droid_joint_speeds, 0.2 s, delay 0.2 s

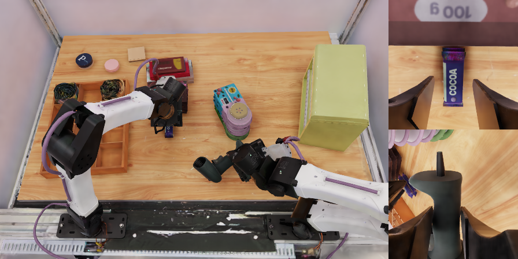R joints 58 56 26 -25 31 108, 186 -114 83, 70 16 -70, -58 -44 -68, 35. L joints -36 106 69 -29 -17 -34, 336 96 37, 48 1 -88, 3 -100 0, 50. Camera -187 -27 936, 48 3 -88, 1 -100 -3

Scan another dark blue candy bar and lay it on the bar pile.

[0.00, 0.00, 0.00, 0.00, 0.00, 0.00, 1.00, 0.11, -0.26, 0.09, -0.36, 0.05, 0.17, 0.45]
